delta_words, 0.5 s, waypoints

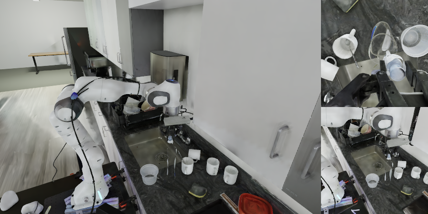R 55 597 865, 0 100 0, -98 0 -20, 30. Camera 1054, 0 42 91, 100 0 0

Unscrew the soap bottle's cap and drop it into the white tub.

R left 103 down 6 near 11 cw 35 close 30
